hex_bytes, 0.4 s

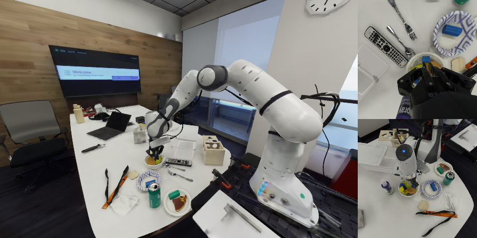R -148 565 728, 8 100 -5, -82 4 -57, 17. Camera 650, 1 34 94, 100 -2 0

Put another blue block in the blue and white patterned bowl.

7FE8018CD800800800CB5
